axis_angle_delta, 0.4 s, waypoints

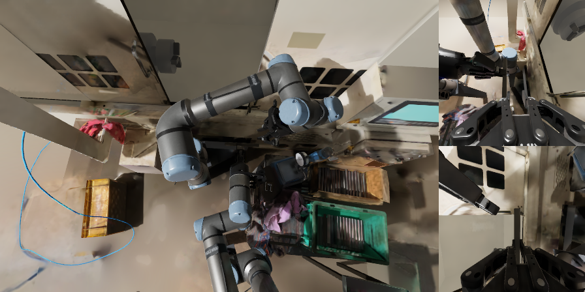R 211 198 388, 30 85 -44, -14 -42 -90, 15. L 303 212 436, -50 19 -84, 34 94 1, 33. Camera 57 -24 1258, 8 27 -96, 96 -28 0

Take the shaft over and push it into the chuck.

right position: 0.3 4.1 0.1; rotation: 0.71 0.15 -0.68 1.5; gripper: 0.0
left position: 0.1 -0.1 0.0; rotation: -0.96 -0.04 -0.28 0.1; gripper: 3.2
